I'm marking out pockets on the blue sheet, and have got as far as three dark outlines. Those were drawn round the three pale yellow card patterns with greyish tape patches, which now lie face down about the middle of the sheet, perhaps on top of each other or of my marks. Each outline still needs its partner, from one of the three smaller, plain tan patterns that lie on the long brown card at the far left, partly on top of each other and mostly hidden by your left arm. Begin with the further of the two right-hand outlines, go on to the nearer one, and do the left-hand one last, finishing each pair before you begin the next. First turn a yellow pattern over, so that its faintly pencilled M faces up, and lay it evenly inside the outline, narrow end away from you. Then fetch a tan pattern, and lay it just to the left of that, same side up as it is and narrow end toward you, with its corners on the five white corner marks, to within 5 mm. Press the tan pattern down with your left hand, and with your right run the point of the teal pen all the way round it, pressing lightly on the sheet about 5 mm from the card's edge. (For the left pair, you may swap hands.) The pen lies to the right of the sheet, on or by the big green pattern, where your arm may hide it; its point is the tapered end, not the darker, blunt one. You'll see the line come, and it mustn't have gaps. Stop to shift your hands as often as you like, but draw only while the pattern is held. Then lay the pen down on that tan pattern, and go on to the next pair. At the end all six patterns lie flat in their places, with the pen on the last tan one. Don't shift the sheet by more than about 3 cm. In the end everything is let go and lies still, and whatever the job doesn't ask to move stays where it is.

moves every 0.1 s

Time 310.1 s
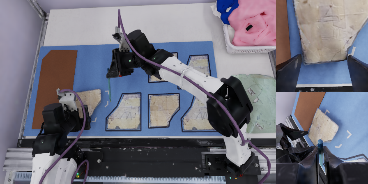C571 R461677326414550513550573547006 L423708288501579561600497502077

R486510498501497506500 L490505511504494505500
R489509498500498505500 L489502512504494504500
R490509498500498504500 L489501511504494504500
R490510498500498504500 L490502511504495505500
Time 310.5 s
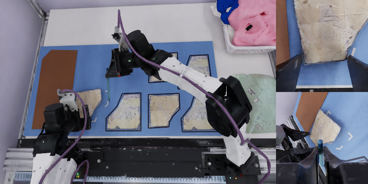C571 R460677326413548513548574547006 L422709288500579562600497503077

R490510498500498504500 L490502510503495505500
R491509498500498503500 L491501509503496504500
R493505499 L493499509504497503500
R496497501502500503500 L496498507503498502500
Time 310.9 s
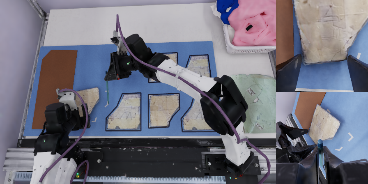C571 R458681324413547511546575547006 L421710289496578563600500506077

R498493503502500503500 L498498504
R499494503 L499498503
R500494502
R501495502
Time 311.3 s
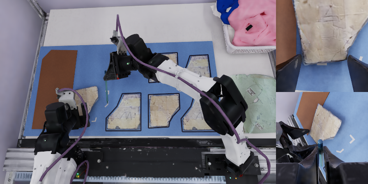C571 R457681325412546511545576548006 L420709290494577564600501508077

R501496502
R501496501
R501496500
R500496500
R500496500
R500496500
R501496501
R501496501
R500496500
R500496499
R500496500
R500496501
R500496501
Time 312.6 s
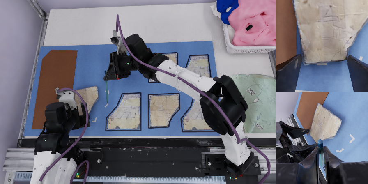C571 R457681325412546511545576547006 L420709290494577564600501508077

R500496501
R500497500
R500497500
R500498500
R500498500
R500498500
R492497502503499503500 L507501499499504500500
R484496504505499505500 L513503497497508500500
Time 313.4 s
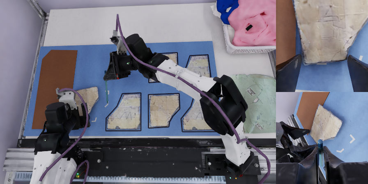C571 R457680325412545511545576548006 L421710290495577563600501506077

R471494507509498510500 L517504496496511500500
R460496509512497513500 L517505496496510500500
R453505510512496515500 L513504497497508500500
R451518511511496514500 L511503498497507501500
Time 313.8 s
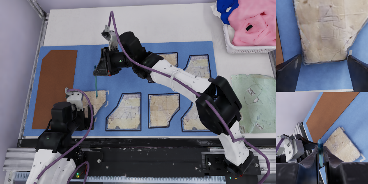C571 R447673327406531513533574559006 L425711289503580560600501494077

R452524511511496513500 L506502499498503501500
R455521510511496513500 L503500500
R466515507509497511500 L500498502
R471513504508497511500 L498498502
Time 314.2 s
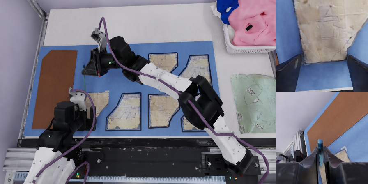C571 R435676329403520512523571566006 L427712289505581558600501490077

R474514504507497510500 L498497502
R474517505507498509500 L498498502
R476523503505498507500 L498498502
R484526500503498503500 L499499501
